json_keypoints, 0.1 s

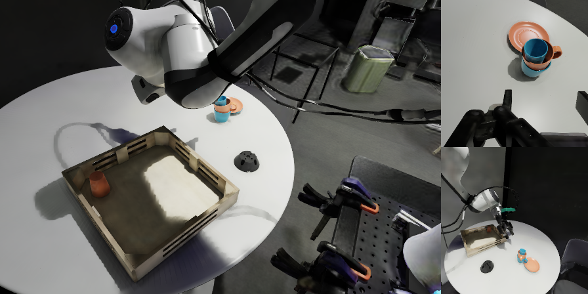R 642 -106 135, -6 -71 -70, -98 -7 16, 69. Camera 323 442 542, 30 -67 -68, -87 -48 10
{"arm": {"points": [649.1, -21.4, 219.4, 685.4, -103.0, 127.7, 598.0, -109.6, 142.0]}}

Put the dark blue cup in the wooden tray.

{"arm": {"points": [638.4, -40.3, 191.3, 680.0, -137.7, 119.4, 592.5, -145.6, 134.8]}}
